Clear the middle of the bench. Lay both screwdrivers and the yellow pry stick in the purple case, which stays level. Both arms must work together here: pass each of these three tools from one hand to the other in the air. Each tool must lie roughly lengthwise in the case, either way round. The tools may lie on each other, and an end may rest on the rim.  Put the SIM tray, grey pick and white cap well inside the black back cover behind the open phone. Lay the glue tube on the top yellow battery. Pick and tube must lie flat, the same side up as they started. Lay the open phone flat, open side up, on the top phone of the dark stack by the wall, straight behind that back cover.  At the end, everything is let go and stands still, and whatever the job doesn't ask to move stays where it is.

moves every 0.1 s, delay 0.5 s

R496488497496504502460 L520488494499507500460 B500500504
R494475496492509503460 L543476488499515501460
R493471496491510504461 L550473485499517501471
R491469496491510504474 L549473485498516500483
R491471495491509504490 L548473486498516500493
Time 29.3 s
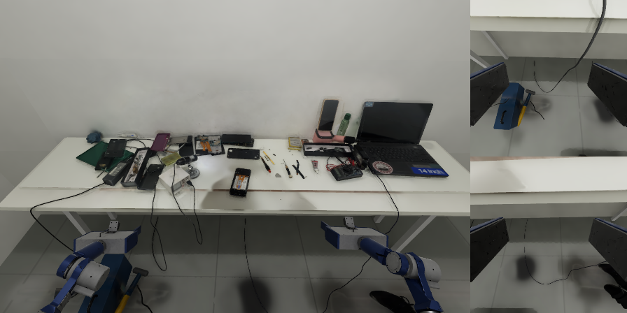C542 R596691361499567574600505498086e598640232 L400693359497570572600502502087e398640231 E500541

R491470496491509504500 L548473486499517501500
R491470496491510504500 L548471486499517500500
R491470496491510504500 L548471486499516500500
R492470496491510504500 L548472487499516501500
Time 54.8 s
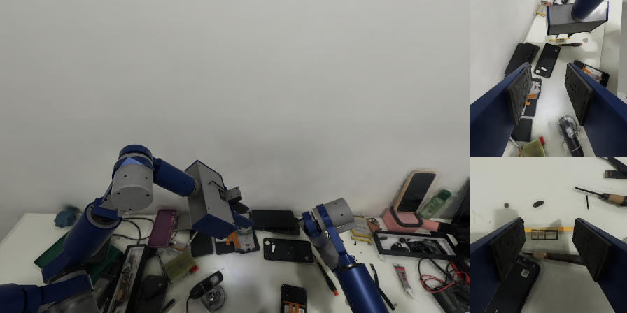C541 R575682335544588516535499406050e573634262 L506624334561577515525499403035e418617295 E500541

R500504501
R500504502
R501504502
R501504501
R500504501
R500504501500501500500
R500503501
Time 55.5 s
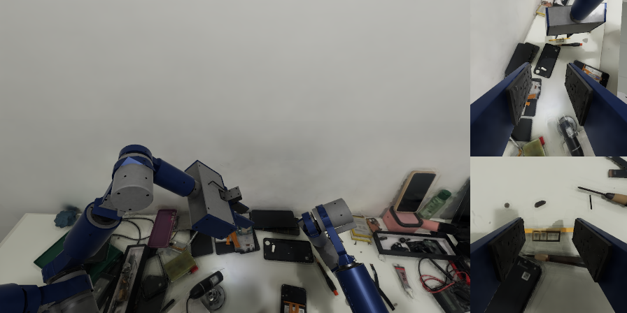C541 R575684336544588516536500407050e573634262 L506624334561577515525499403035e418617295 E500541

R500503502
R500504502
R501503501
R500502500
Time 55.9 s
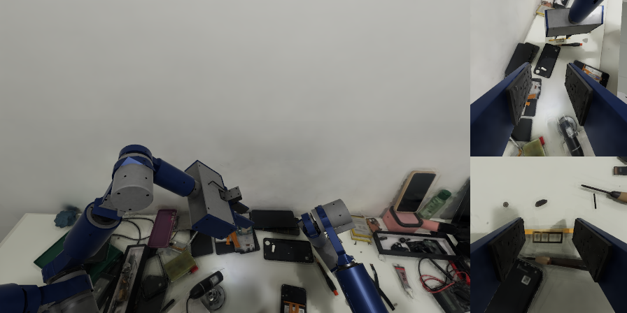C541 R576685336544588516535499406050e573634262 L506624334561577515525499403035e418617295 E500541

R500503500
R500504500
R500504500
R500503500
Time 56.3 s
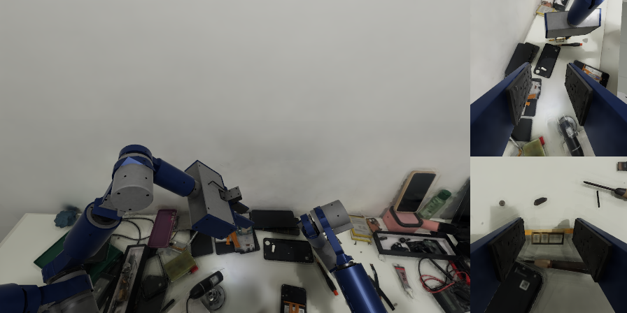C541 R576687337545588516535499406050e573634262 L506624334561577515525499403035e418617295 E500541

hold
R500502500
R500502500
R500502500
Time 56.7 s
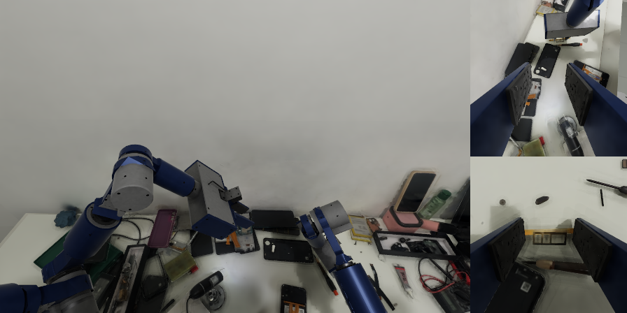C541 R576688337544588516535500406050e573634262 L506624334561577515525499403035e418617295 E500541

R500500500
R500500500
hold
hold
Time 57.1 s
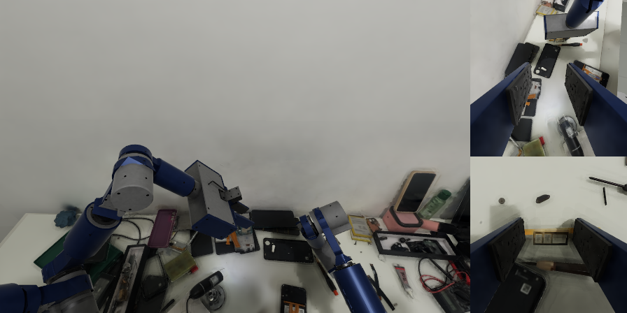C541 R576689337544588516535500406050e573634262 L506624334561577515525499403035e418617295 E500541

R500501500500500500482
R500500500500500500482
R500500499500500500493
R500500499
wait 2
R499495500500500500506
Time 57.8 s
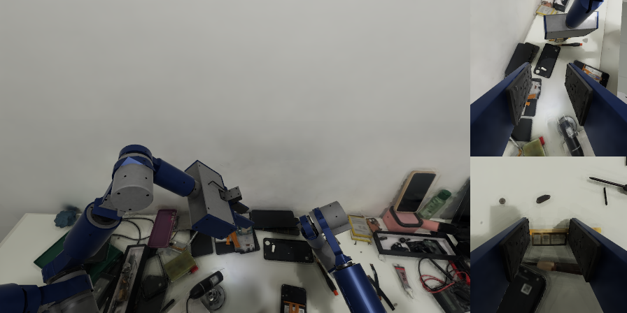C541 R576689337544588516535500406038e573634262 L506624334561577515525499403035e418617295 E500541

R499489501
R500485501
R500483499
R487476503500492500500
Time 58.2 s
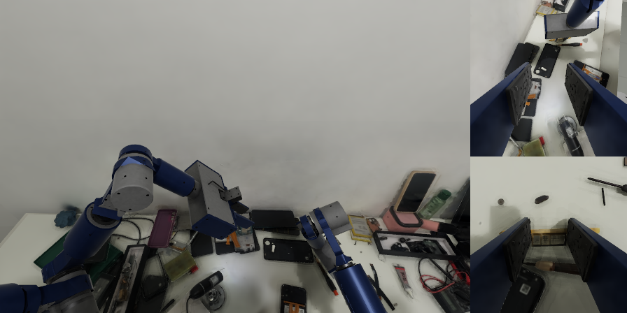C541 R576689337544588516534500406037e573634262 L506624334561577515525499403035e418617295 E500541

R475470507500484500500
R484482505500491500500
R496496502
hold
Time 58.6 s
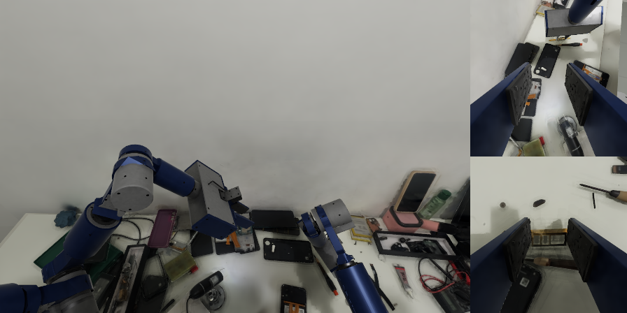C541 R576685336544588515534499406037e573634263 L506624334561577515525499403035e418617295 E500541

hold
hold
R496501504500495501500e503501500
R483504512500481501500e510502499
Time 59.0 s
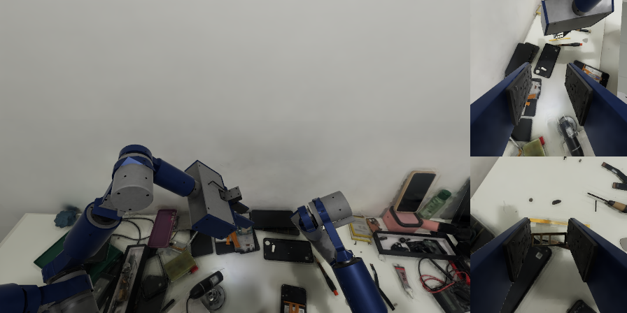C541 R569675338542588522547499412037e572632265 L506624334561577515525499403035e418617295 E500541

R467508518500466500500e517504499
R455511517500459500500e522504499
R451511510500458500500e523503499
R458510503500464500500e520503498
R473507499500478500500e513502498
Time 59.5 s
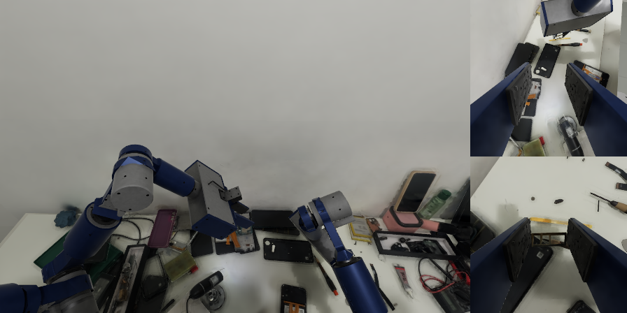C541 R567676340540589524554499416037e573633265 L506624334561577515525499403035e418617295 E500541

R490503499501492500500e505501499
R498501500
hold
hold
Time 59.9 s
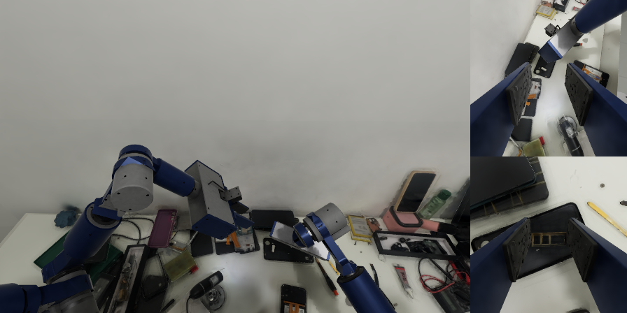C541 R549681345519589542592499460037e581634265 L506624334561577515525499403035e418617295 E500541

hold
R499506500
R498512500
R498509500
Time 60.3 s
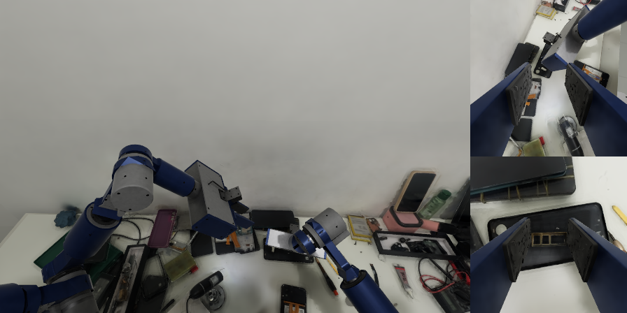C541 R544682346513588545596499473037e584634264 L506624334561577515525499403035e418617295 E500541

R499507500
R500509500
R500508499
R500505500
R500503500499500500514
R500501500500500500509
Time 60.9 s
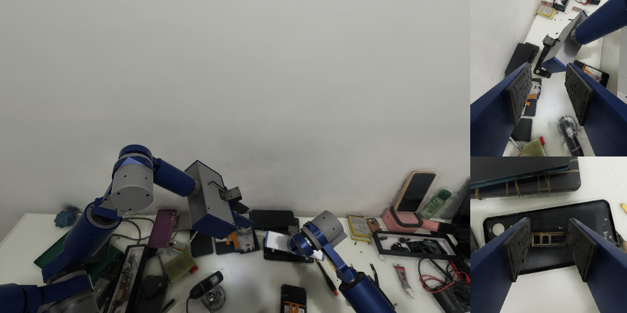C541 R544685346513588545596499473037e584635264 L506624334561577515525499403035e418617295 E500541

hold
hold
hold
hold
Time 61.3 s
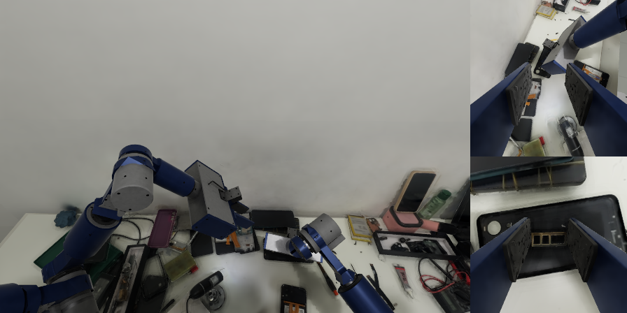C541 R543688346513588545596499474041e584635263 L506624334561577515525499403035e418617295 E500541

hold
R500487500
R500474500
R509472496495493500476
R518473492490487499476
R521474490489486499492
R521474491489486500500
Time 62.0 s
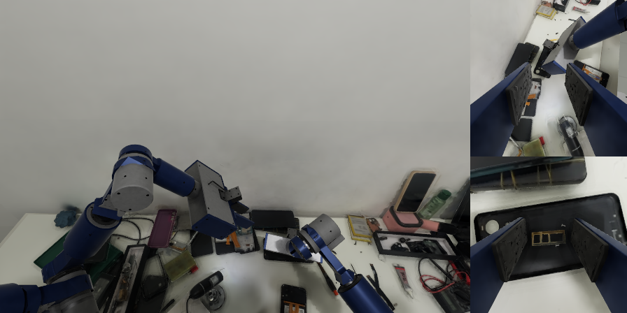C541 R544687345513589545596499473046e584635264 L506624334561577515525499403035e418617295 E500541

R512486495493492500500
R504497499
R500500500
hold
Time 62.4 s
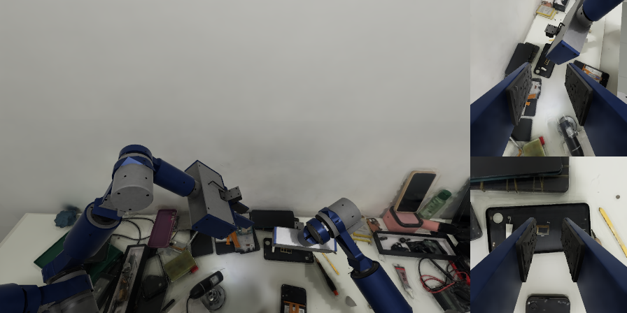C541 R548676342509593537599496486025e588633269 L506624334561577515525499403035e418617295 E500541

hold
R503502498499499499500e502501499
R512509494496495498500e507501497
R523516490492491497500e513502496
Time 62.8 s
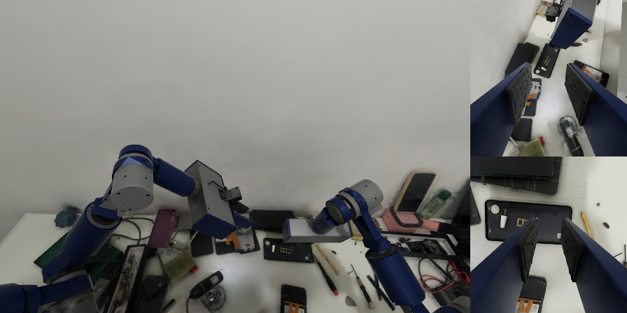C541 R553670341505595531600496496024e593630274 L506624334561577515525499403035e418617295 E500541

R531519485488488497500e518501495
R536520482487486498500e521501495
R538518482487485499500e523501493
R537515483488485500500e522500494
R531510485491487502500e520499494
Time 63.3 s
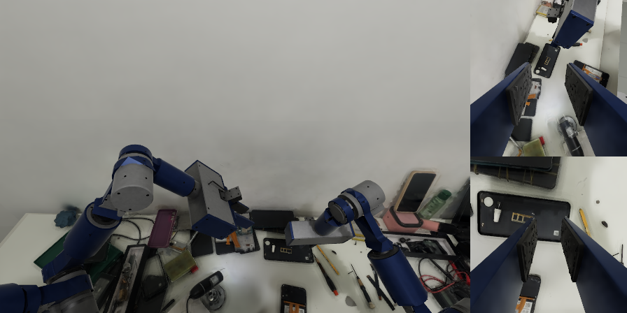C541 R556672339505596527600494503024e595631273 L506624334561577515525499403035e418617295 E500541

R524506488493490502500e516499495
R515504493496495501500e509499498
R505501498e504500499
hold
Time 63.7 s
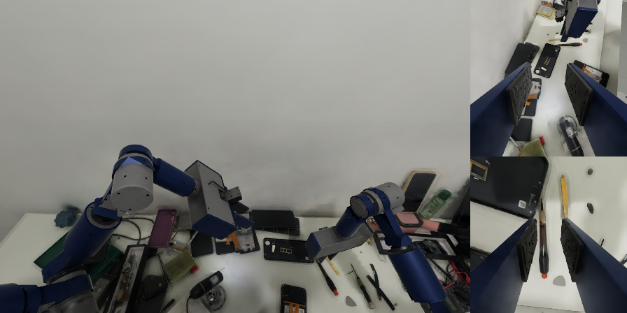C541 R571680332504600509596494526024e603631271 L506624334561577515525499403035e418617295 E500541

hold
hold
hold
R500506500
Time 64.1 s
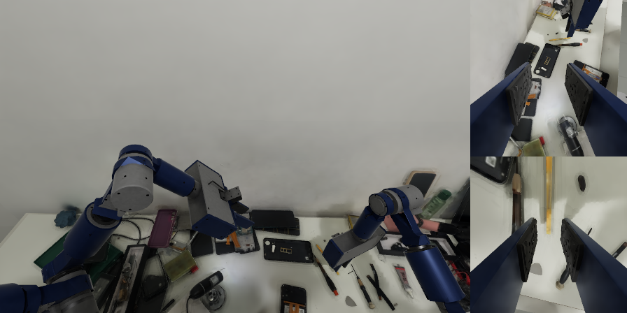C541 R580683328501600500592499538024e609631269 L506624334561577515525499403035e418617295 E500541

R500512500
R499514500
R500512501500499500500
R500508500
R500506500
R500505500
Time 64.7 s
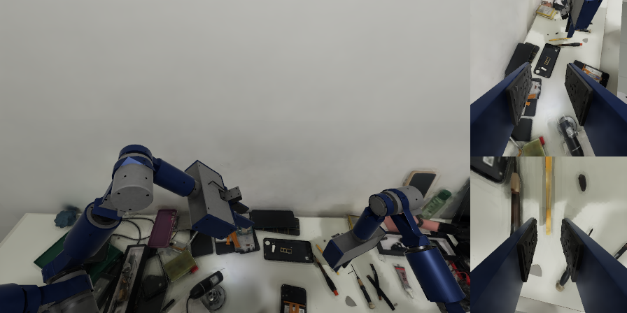C541 R580684328501600500593499538024e609631269 L506624334561577515525499403035e418617295 E500541

R500505500
R500503500500500500477
R500500500500500500477
hold
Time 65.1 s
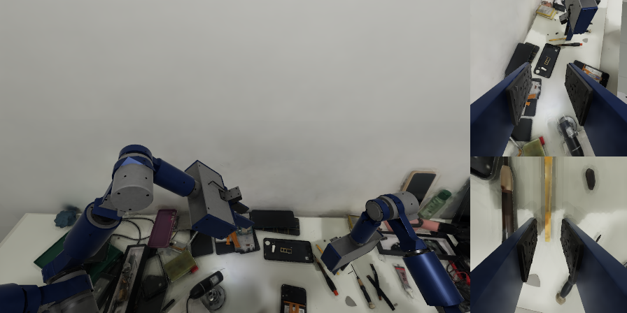C541 R580689328501600500592499538024e609631267 L506624334561577515525499403035e418617295 E500541

hold
hold
R500495500
R500490500
